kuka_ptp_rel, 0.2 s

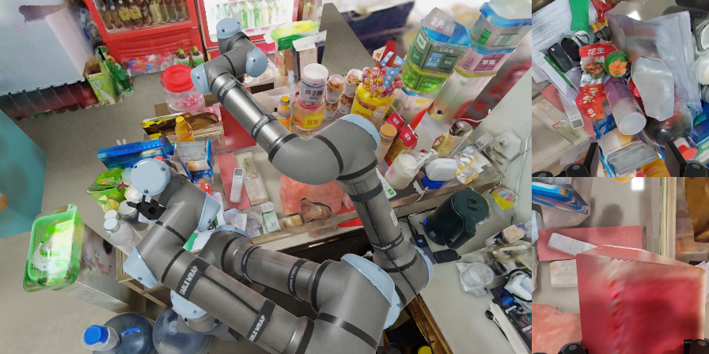R joints -49 -139 -39 -92 89 291, 699 201 243, 2 0 -100, 94 34 2, 65. L joints -26 -35 -139 -75 71 -107, 296 341 295, 44 16 -88, 15 96 25, 61. Camera -151 43 1097, 52 2 -85, 6 -100 1

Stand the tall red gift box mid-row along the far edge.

R: PTP_REL {A1 -0.01, A2 0.03, A3 -0.06, A4 0.06, A5 0.00, A6 0.00}
R: GRIP(87.4)
